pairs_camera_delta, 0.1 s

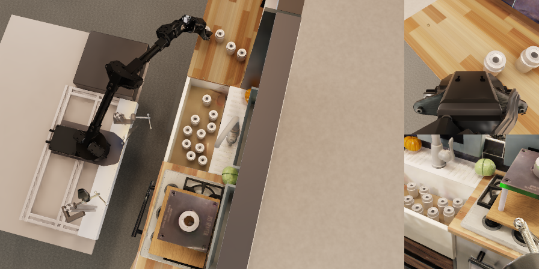R 14 -375 1297, 55 -16 82, 52 84 -18, 34. Camera 1241, 0 -21 -98

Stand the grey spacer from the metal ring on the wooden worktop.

position x=+0 y=+0 z=+0 grip=-34
